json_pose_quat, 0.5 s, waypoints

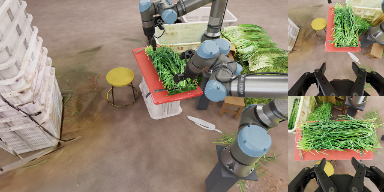R 467 -358 596, -20 -8 -98, -37 93 0, 88. L 268 17 623, 16 -40 -90, -93 -38 1, 88. Camera 406 787 1291, 8 -69 -72, -99 -11 0
{"right": {"position": [0.467, -0.358, 0.596], "rotation": [0.106, 0.189, -0.976, 0.019], "gripper": 0.088}, "left": {"position": [0.268, 0.017, 0.623], "rotation": [0.125, 0.810, -0.543, 0.181], "gripper": 0.088}}

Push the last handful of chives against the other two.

{"right": {"position": [0.469, -0.357, 0.597], "rotation": [0.104, 0.190, -0.976, 0.019]}, "left": {"rotation": [0.126, 0.810, -0.543, 0.181]}}
